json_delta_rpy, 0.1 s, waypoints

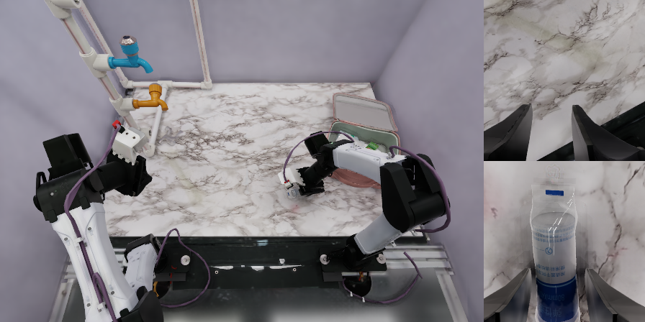R 238 -184 20, -12 40 -91, 96 29 0, 43. L 181 298 264, 66 -37 -65, -49 -87 0, 32. Camera -110 44 852, 49 -1 -87, -1 -100 0

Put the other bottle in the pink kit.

{"right": {"position": {"x": -0.2, "y": -0.8, "z": -1.7}, "rotation": {"roll": -0.1, "pitch": -0.1, "yaw": 0.3}, "grip": 0.13}, "left": {"position": {"x": 0.0, "y": -0.5, "z": 0.1}, "rotation": {"roll": 0.1, "pitch": 0.0, "yaw": -0.2}, "grip": 0.35}}
